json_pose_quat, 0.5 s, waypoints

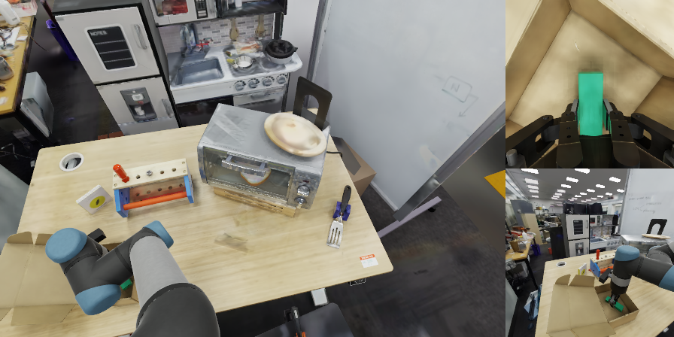R 485 325 31, 0 -1 -100, 34 -94 1, 26. Camera 162 11 914, 51 -20 -84, -35 -94 0
{"arm": {"position": [0.485, 0.325, 0.031], "rotation": [0.004, 0.985, 0.173, -0.001], "gripper": 0.026}}

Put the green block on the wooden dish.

{"arm": {"position": [0.491, 0.298, 0.135], "rotation": [0.001, 0.989, 0.148, 0.000], "gripper": 0.000}}
